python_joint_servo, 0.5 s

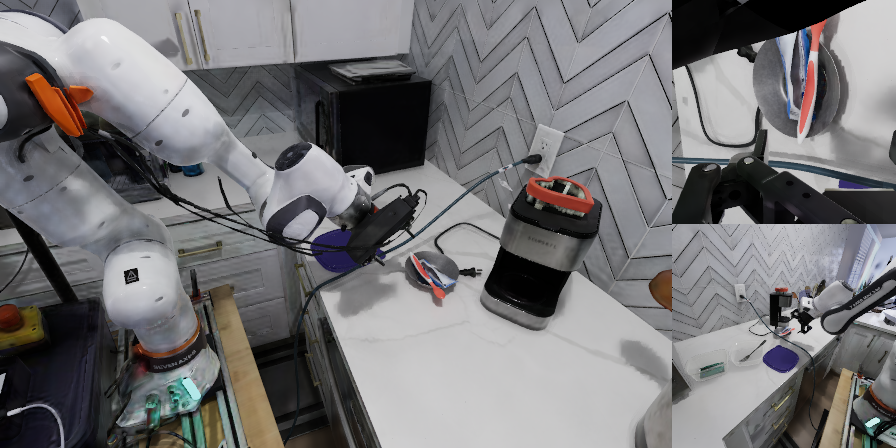R joints 1 -21 -14 -164 -10 184 -89, 495 -87 110, 64 -9 -76, -76 7 -65, 88. Camera 118 -553 593, 35 74 -57, 90 -44 -2
arm.servo_j([0.009, -0.375, -0.244, -2.859, -0.179, 3.213, -1.549])
arm.gripper.move(0.088)

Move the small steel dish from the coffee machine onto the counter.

arm.servo_j([0.003, -0.380, -0.244, -2.865, -0.190, 3.222, -1.530])
